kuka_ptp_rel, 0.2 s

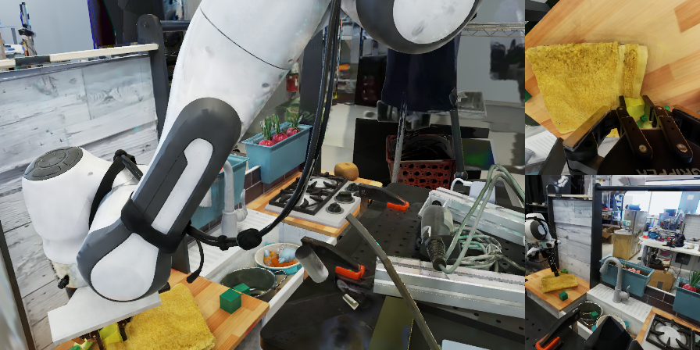R joints 48 73 -18 -77 6 147 66, 594 351 142, 13 -19 -97, 47 87 -11, 33. Camera 80 676 646, 52 -77 -37, -83 -56 0

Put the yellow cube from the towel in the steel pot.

PTP_REL {A1 -0.04, A2 -0.17, A3 0.16, A4 -0.23, A5 -0.40, A6 0.08, A7 0.37}
GRIP(0.0)
